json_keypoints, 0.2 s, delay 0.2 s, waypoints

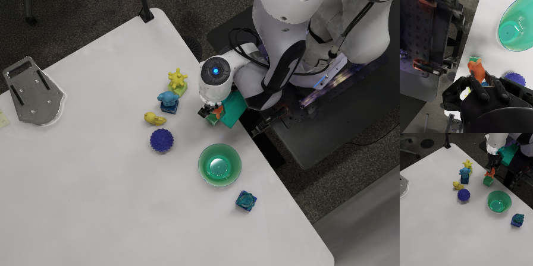R 334 -65 157, -6 -2 -100, 95 30 -6, 35. Camera 548 164 1212, -11 -16 -98, -83 56 0
{"arm": {"points": [341.1, -62.4, 276.6, 308.0, -73.1, 158.6, 360.1, -56.8, 155.2]}}

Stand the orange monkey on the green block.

{"arm": {"points": [346.0, -59.0, 242.7, 324.4, -66.5, 124.5, 343.5, -60.7, 122.3]}}
